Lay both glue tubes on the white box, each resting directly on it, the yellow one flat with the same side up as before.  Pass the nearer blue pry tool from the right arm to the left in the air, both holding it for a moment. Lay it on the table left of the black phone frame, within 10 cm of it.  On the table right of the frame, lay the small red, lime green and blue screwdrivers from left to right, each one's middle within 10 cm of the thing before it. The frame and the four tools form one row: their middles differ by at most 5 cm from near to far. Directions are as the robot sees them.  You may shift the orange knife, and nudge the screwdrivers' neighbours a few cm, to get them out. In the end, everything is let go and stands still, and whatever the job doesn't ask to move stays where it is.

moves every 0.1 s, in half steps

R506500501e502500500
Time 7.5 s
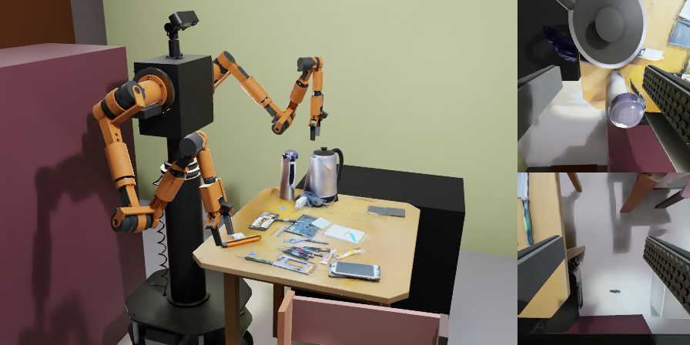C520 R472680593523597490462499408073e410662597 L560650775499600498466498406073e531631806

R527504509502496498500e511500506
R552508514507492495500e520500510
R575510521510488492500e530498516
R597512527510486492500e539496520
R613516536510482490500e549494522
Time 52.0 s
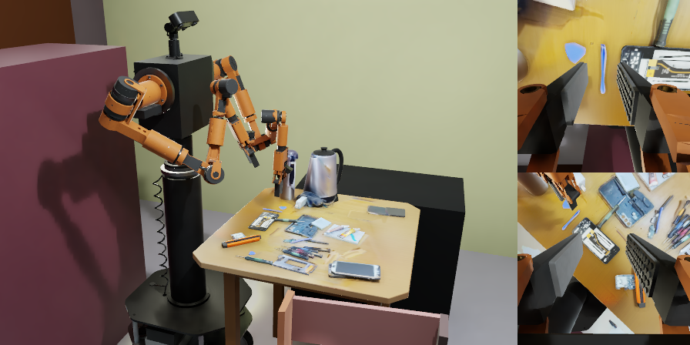C520 R494652699540591514534500406043e457644651 L519698734495600502465500406029e508655795

hold
R506504499502502502500e500500498
R525512495501508504500e500502490
R551524487503516507500e501502482
R574538477504522509500e502504470
R592554465504528511500e503504462
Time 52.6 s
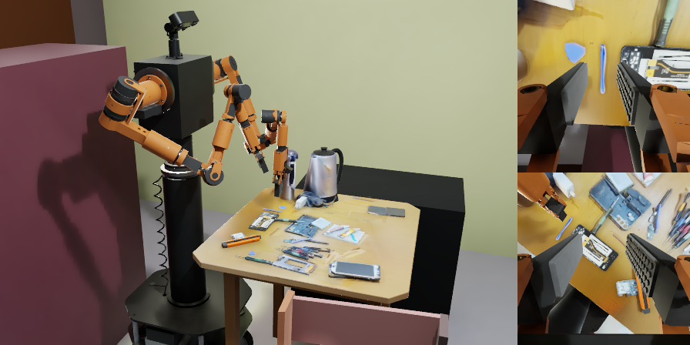C520 R506659697536593512521504402043e457644647 L519698734495600502465500406029e508655795

R606570447504534511500e502502458
R614584426504540511500e501504453
R614598404502542511500e501502451
R608606384498542510500e502500449
R596612370497544507500e501498451
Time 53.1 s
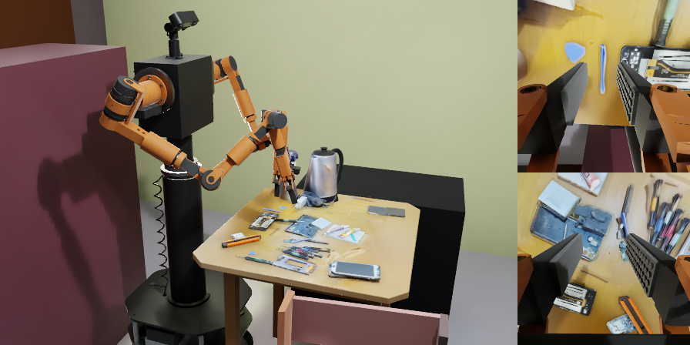C520 R535683673529596501484506402043e458645635 L519698734495600502465500406029e508655795

R582612361497542507500e499500453
R562606357495538507500e498498457
R542594365495534505500e497498461
R526578383495526503500e494500466
R515560409496520501500e495500475
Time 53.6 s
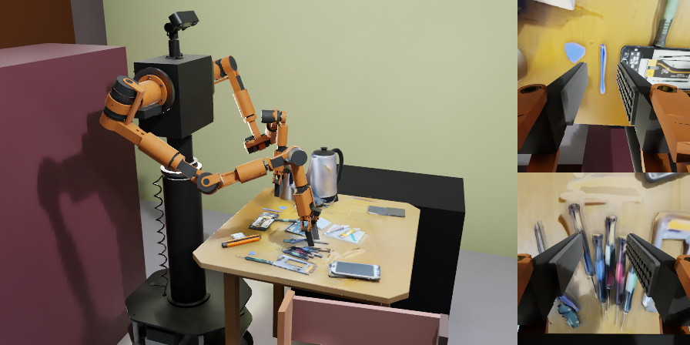C520 R548708640523597489455501411043e457644625 L519698734495600502465500406029e508655795

R508534447496512501500e497500485
R502512480e499500494
R501502496
hold
hold
hold
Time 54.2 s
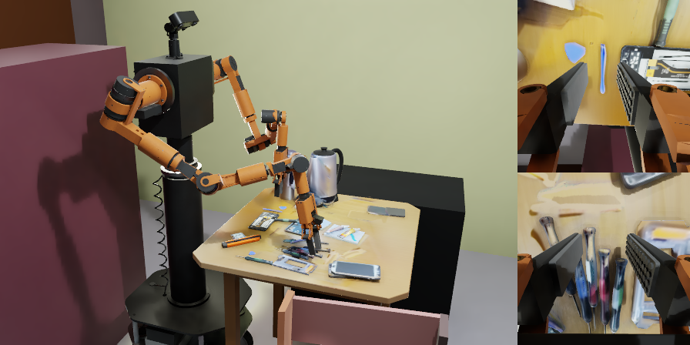C520 R548711635522597487451499413043e457644623 L519698734495600502465500406029e508655795

R501502494502498498477
R500504488502496498477
R499506484500496500484
R501504486
R500510492
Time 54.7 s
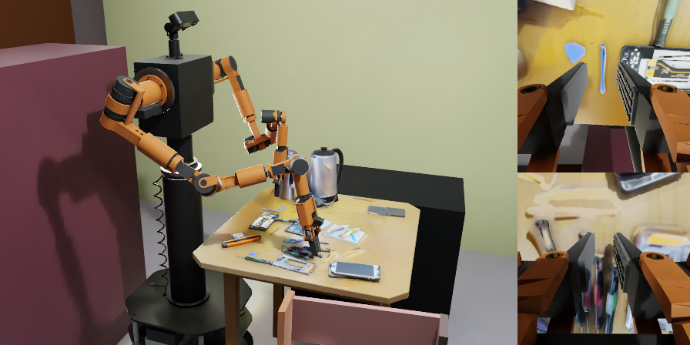C520 R549712632523597488453500411019e456645622 L519698734495600502465500406029e508655795

R498516498
R500518500
R500516500e493510515
R500510500e493510515
R501508504
